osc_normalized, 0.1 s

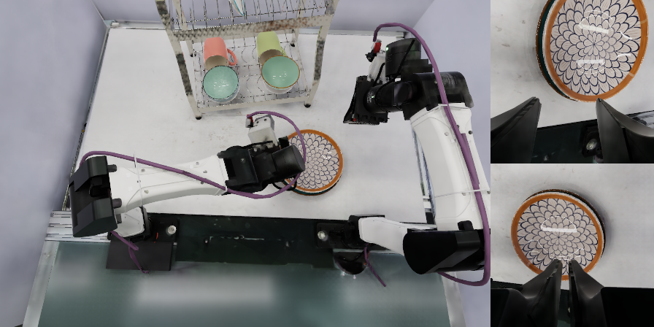R 279 -251 225, 42 16 -89, -3 -98 -19, 9. L 169 -86 144, 55 -31 -77, 13 -89 44, 59. Camera -38 -2 827, 30 1 -95, 4 -100 0

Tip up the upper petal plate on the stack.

[-0.041, -0.045, -0.067, -0.007, 0.100, -0.016, 0.81, 0.000, 0.000, 0.000, 0.000, 0.000, 0.000, -0.30]
